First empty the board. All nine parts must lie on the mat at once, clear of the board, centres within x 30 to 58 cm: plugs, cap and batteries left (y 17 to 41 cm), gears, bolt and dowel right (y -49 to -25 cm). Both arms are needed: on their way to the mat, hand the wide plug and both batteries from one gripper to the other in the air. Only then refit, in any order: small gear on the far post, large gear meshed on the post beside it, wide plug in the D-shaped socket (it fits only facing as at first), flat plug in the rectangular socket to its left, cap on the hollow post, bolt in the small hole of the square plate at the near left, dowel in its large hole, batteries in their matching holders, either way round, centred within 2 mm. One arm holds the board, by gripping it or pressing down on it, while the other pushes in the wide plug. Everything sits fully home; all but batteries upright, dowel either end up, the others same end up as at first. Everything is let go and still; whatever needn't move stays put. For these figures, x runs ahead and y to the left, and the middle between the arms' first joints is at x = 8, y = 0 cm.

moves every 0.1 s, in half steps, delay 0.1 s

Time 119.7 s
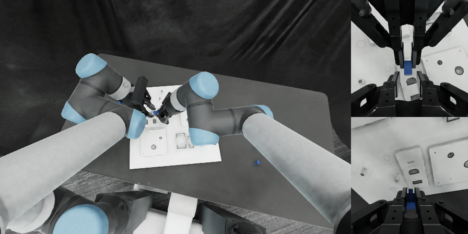C567 R477667323451586510480500402011 L470665324548587490480500402026

L499504502
L499504502
L499504502
hold
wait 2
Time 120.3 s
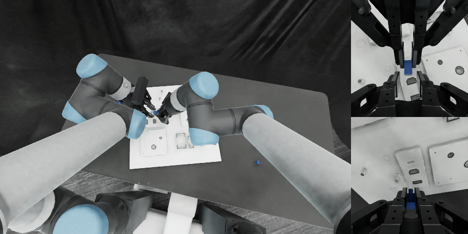C567 R477667323451586510480500402011 L470666324548587490480499402026

L500500500500500500474
L500498500501500498474
L500498500501500498474
hold
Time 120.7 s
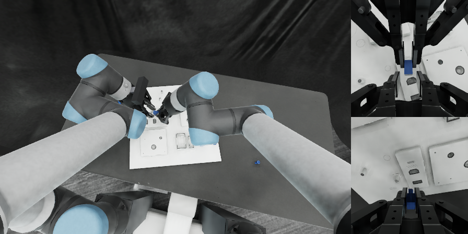C567 R477667323451586510480500402011 L470666324548587490480500402019

L500500500500500500488
L500500500500500500489
L500500500500500500489
L500500500500500500489
R498498499500500500535
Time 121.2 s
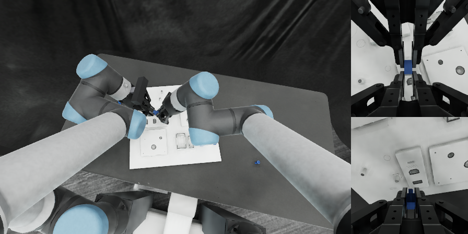C567 R477667323451586510480500402011 L470666324548587490480500402011

R498498499500500500535
R498498499500500500535
R500498500500500500535
R500498500501500498529
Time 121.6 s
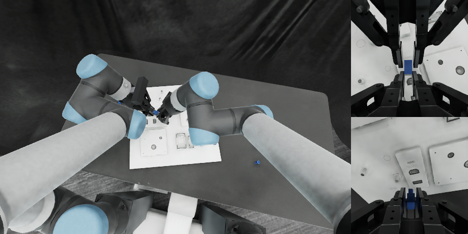C567 R477667323451586510480500402024 L470666324548587490480500402011

R500498500501500498515
R503492500
R507486498
R517470498
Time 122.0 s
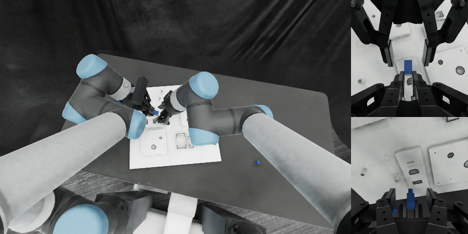C567 R477666323451587510480500402046 L470666324548587490480500402011

R524456496
R528454497
R528454497
R521466499
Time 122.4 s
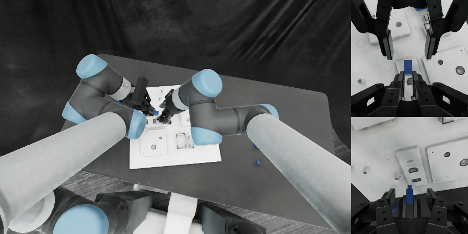C567 R479662322451587510480500402046 L470666324548587490480500402011

R514476501
R509486502
R506492502
R505496504
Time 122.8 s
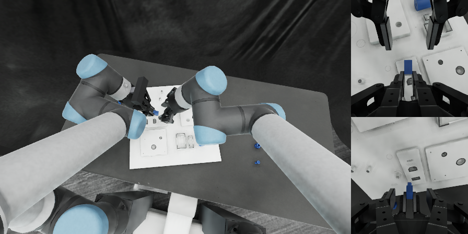C567 R481659322451587510480500402046 L470666324548587490480500402011

R503496502
R502498504
hold
hold
hold
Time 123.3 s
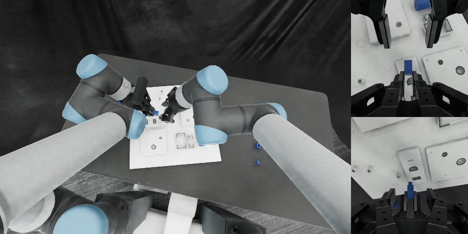C567 R481659322451587510480500402046 L470666324548587490480500402011

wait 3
L488502506
L457512522
L411528544500500503490
L358544563
L308560572
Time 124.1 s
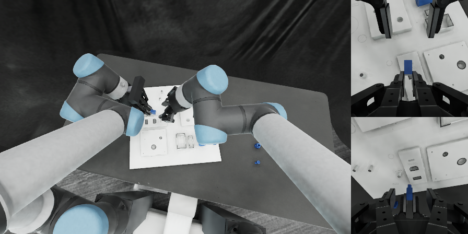C567 R481659323451587510480500402046 L465667327548587490480500402011

L268570571
L309558550
L299560537
L302560521500498497490
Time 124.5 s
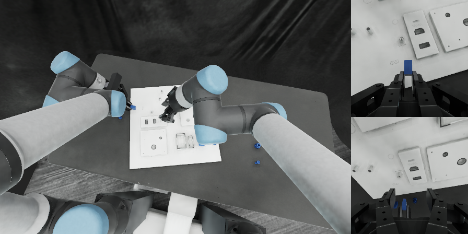C567 R481659323451587510480500402046 L442675335547588490480500402011

L310558510
L342548502
L389534499
L433520498
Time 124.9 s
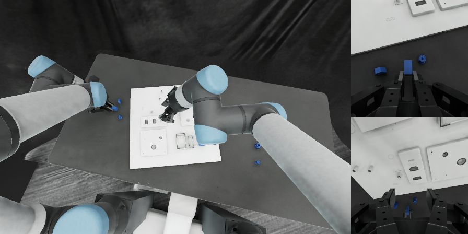C567 R481659323451587510480500402046 L420681337548587491481500402011

L466512498
L483506499
L493504499
hold
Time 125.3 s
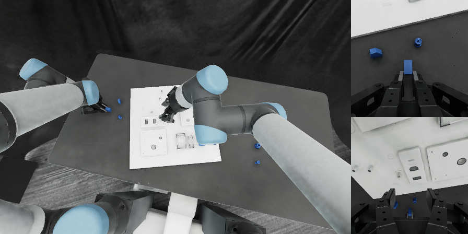C567 R481659323451587510480500402046 L414683337548587491481500402011

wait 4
L503500500
L503502500
L502504501
L500506500
L500508500
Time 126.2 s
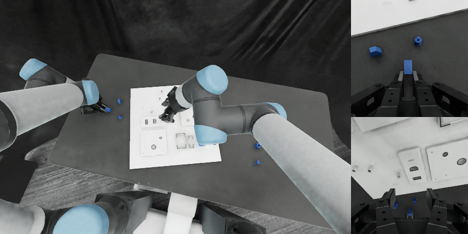C567 R481659323451587510480500402046 L413683337548587491481500402011

L500510500
L501510498
L501510498
L500510497
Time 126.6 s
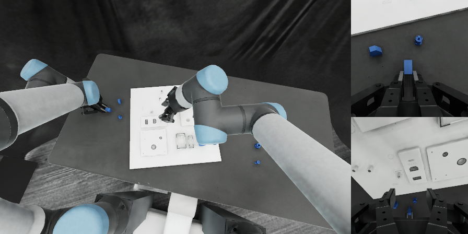C567 R481659323451587510480500402046 L414684337548587491481500402011

L500510497
L500508497
L500508497
L498506499
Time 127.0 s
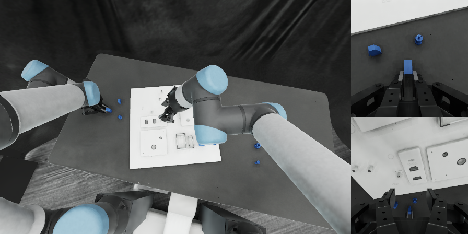C567 R481659323451587510480500402046 L414685337548587491481500402011

L498506499
L498506499
L498504499
hold
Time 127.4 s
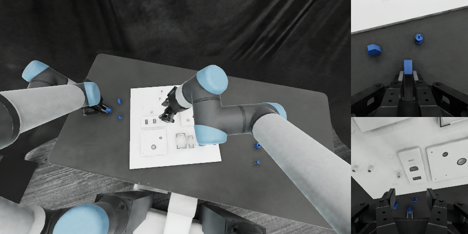C567 R481659323451587510480500402046 L414686337548587491481500402011

hold
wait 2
L500502500498500499516
L500500500498500499516
L500500500498500499516
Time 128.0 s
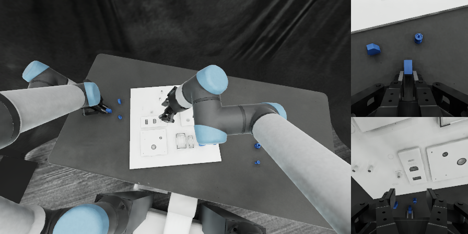C567 R481659323451587510480500402046 L413686337548587491481500402011

L500498500498500499516
L500498500500500500508
hold
L502488501
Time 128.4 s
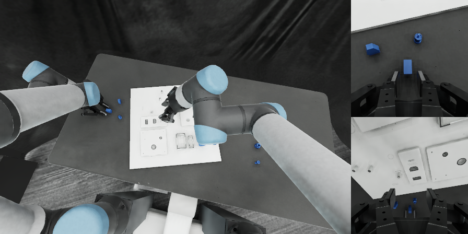C567 R481659323451587510480500402046 L413686337549587490481499402027

L502480501
L502460501
L502444501
L510436497
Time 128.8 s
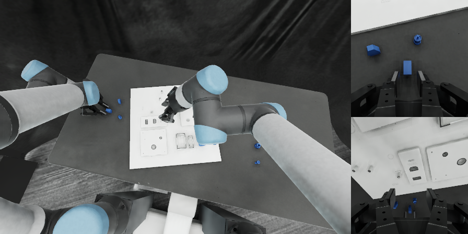C567 R481659323451587510480500402046 L413684337549587490481499402027

L517434495
L526442490
L534450486
L529464490
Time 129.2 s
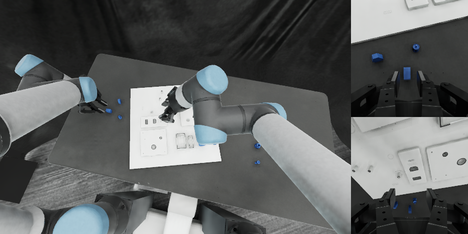C567 R481659323451587510480500402046 L415677336549587490481499402027

L522476492
L512486494
L508492496
L505496497
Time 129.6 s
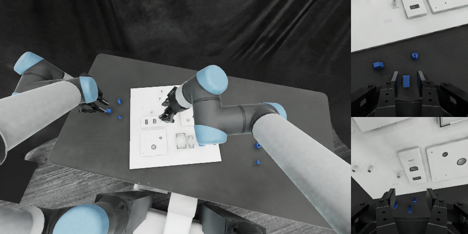C567 R481659323451587510480500402046 L418674335549587490481500402027

L504498498
hold
hold
hold
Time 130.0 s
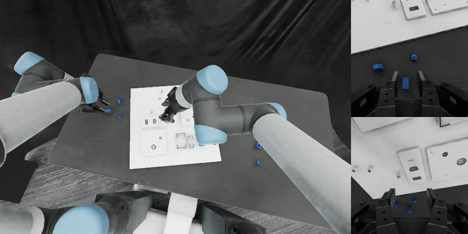C567 R481659323451587510480500402046 L418674335549587490481500402027

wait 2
R501500498500498500500
R504504498501494498500
R508508499501488496500
R516512500503482492500
R521518499504476488500
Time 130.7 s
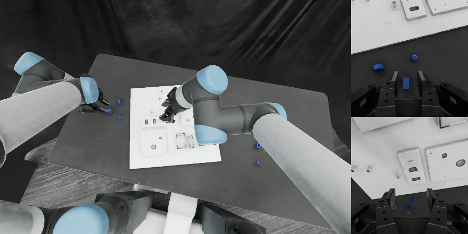C567 R482659322451587509483500402046 L418673335549587490481500402027

R528524500506468487500
R534530499506460482500
R541534497505452481500
R545536495506446479500
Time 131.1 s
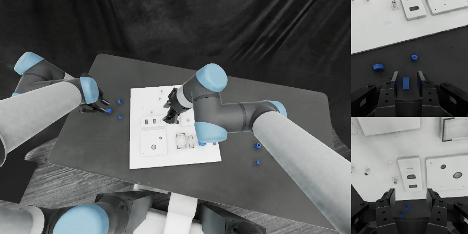C567 R484662321455589505495503400046 L418674335549587490481500402027

R550538491505438478500
R554540489505432478500
R558540488503426480500
R562538486501422480500
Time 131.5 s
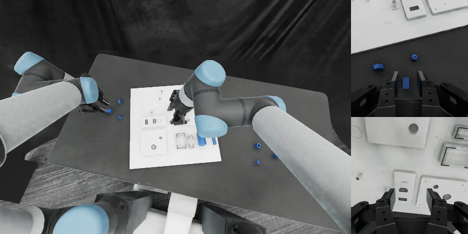C567 R490666320463593497520505402046 L418674335549587490481500402027

R565536483498418483500
R567534479496414486500
R567532477492412488500
R568528475490410490500
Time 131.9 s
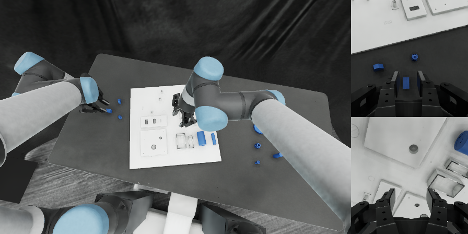C567 R498671317474595486552502415046 L418674335549587490481500402027

R570524474488410493500
R570520474487410497500
R568516472484410500500
R565512473482412504500
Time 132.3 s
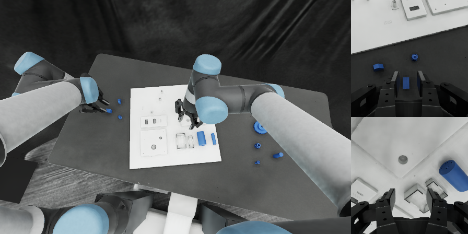C567 R506674314485595473580496440046 L418674335549587490481500402027

R563510476481416505500
R560506476479420507500
R556504478478426508500
R552502480480432509500
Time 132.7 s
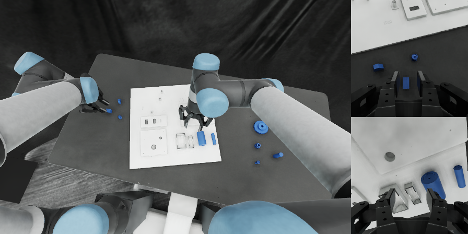C567 R513675310495592462596494473046 L418674335549587490481500402027

R546500483480440509500
R541498487483448509500
R534498489484456508500
R529498492487466507500
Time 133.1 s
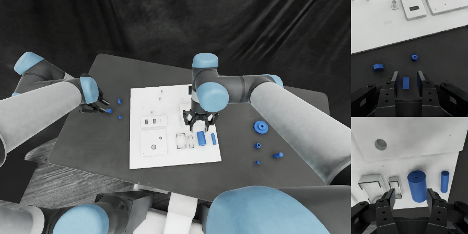C567 R519675307502589454600497499046 L418674335549587490481500402027

R521498496491476505500
R514500498495484503500
R509500502496492502500
R505500504
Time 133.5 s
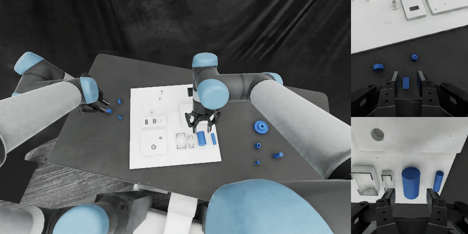C567 R521675306506587451599500511046 L418674335549587490481500402027

R503500505
R502500504
R502502504
hold
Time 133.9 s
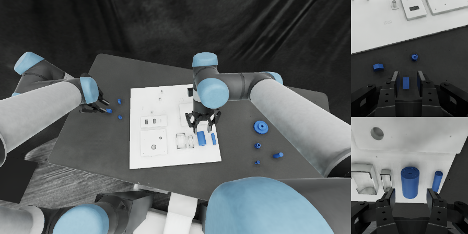C567 R521675306506586450599500512046 L418674335549587490481500402027

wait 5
R500504500
R500506500
R498506499
R500508497
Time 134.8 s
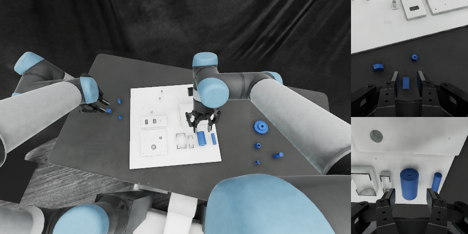C567 R522675307506587450599500512046 L418674335549587490481500402027

R500508497
R498510496
R498510496
R498512496
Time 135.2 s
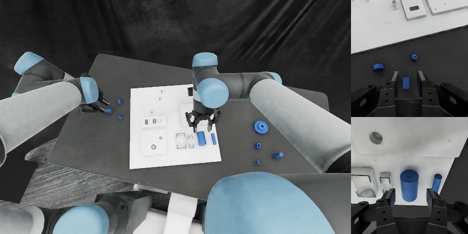C567 R522676307506587450599500512046 L418674335549587490481500402027

R499512494
R499512494
R499510494
R499510494
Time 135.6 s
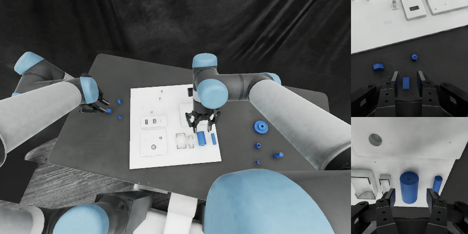C567 R522677307506587450599500512046 L418674335549587490481500402027

R499510494
R499510494
R499512494
R498512493
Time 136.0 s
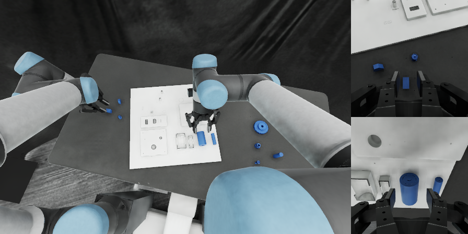C567 R522678307506587450599500512046 L418674335549587490481500402027

R498512493
R497512495
R498510496
R498510496
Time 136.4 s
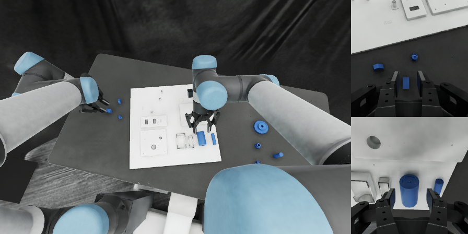C567 R522679307506587450599500512046 L418674335549587490481500402027

R497510495
R498510493
R498512493
R498512493
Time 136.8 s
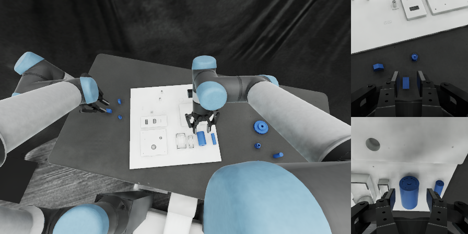C567 R522680307506587450599500512046 L418674335549587490481500402027

R497512495
R497512495
R497510495
R497510495
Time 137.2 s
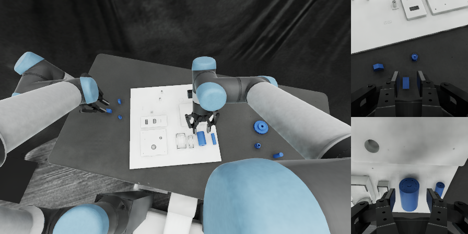C567 R522681307506587450599500512046 L418674335549587490481500402027

R498510493
R498510493
R498512493
R497512495
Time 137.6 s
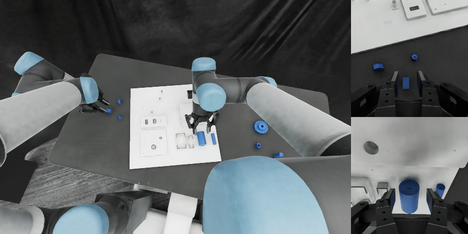C567 R522682307506587450599500512046 L418674335549587490481500402027

R497512495
R497512495
R495510493
R495510493
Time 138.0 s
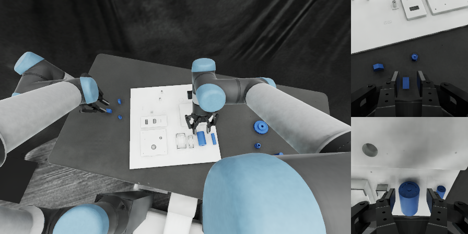C567 R522683307506587450599500512046 L418674335549587490481500402027

R496510492
R496510492
R496510492
R497508495
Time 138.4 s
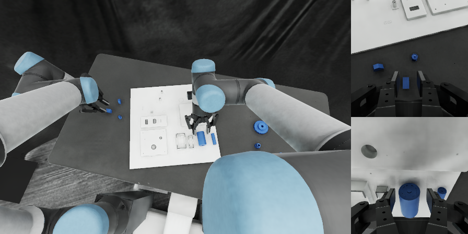C567 R522684307506587450599500512046 L418674335549587490481500402027

R497506495
R497504495
R497502495
R497502495
R497502495
R497502495
R498502496
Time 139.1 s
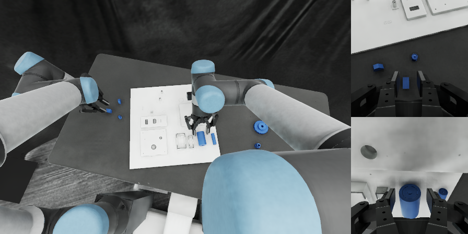C567 R521684307506587450599500512046 L418674335549587490481500402027

hold
hold
hold
hold
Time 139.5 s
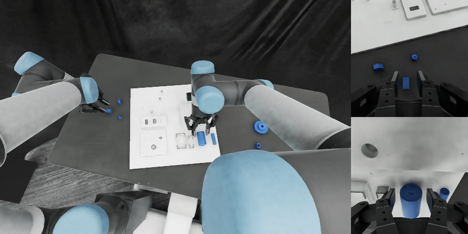C567 R521685306506586450599500512046 L418674335549587490481500402027

hold
R502498501500500500460
R502498501500500500460
R502498501500500500460
hold
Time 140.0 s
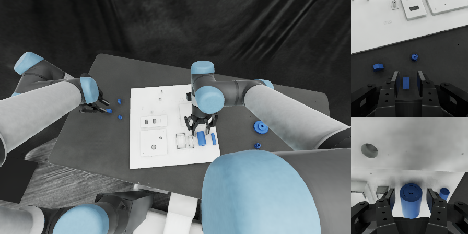C567 R521685306506586450599500512041 L418674335549587490481500402027

R500498503502500501464
R500498503502500501469
R500488503502500501469
R500478503500500500469
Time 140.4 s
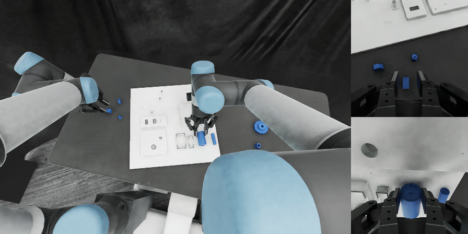C567 R521685306506586450599500512031 L418674335549587490481500402027

R499450502500516500490
R498424503501534498490
R489412504501550498490
R481408505503560500490
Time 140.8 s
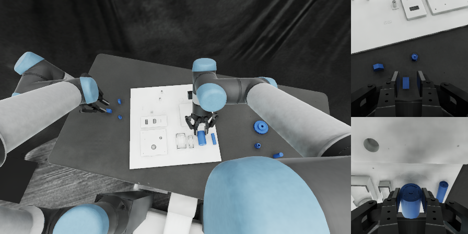C567 R521680306503586449600500507031 L418674335549587490481500402027

R469418506503564500490
R464430507502568501490
R469450506502552501490
R479466507500536500490
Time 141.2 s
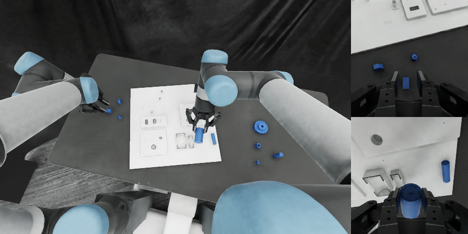C567 R518671306490586450598500481031 L418674335549587490481500402027

R488480506500520500490
R495488503500510500490
R498492503
R499492504
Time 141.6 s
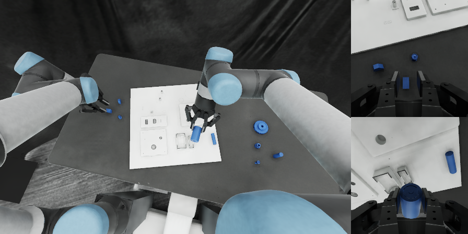C567 R516668306485586451595500470031 L418674335549587490481500402027

R499494504
R500496503
hold
hold
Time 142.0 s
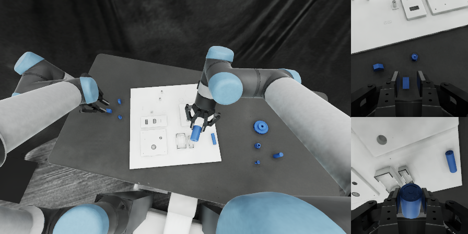C567 R515668307484586452595500469031 L418674335549587490481500402027

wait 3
R500502500501500498490
R496504502502504497490
R489506504504512495490
R481510505505520494490
R471514508507528491490
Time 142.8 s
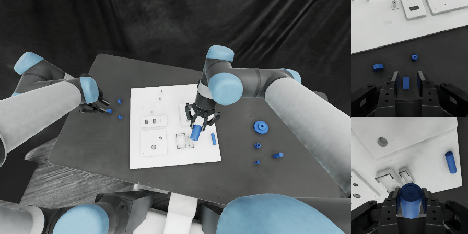C567 R515668308484587453594500467031 L418674335549587490481500402027

R463516509509536489490
R454518512512544489490
R449518513512552489490
R440518514513558490490
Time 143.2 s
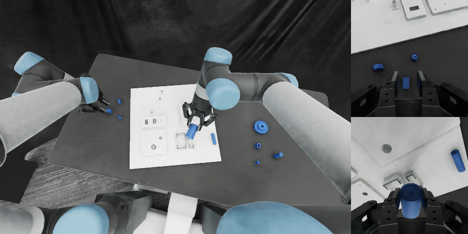C567 R512669309482590459589497454031 L418674335549587490481500402027

R436518513513564490490
R430516514512568492490
R426512513512572494490
R424510512510576497490
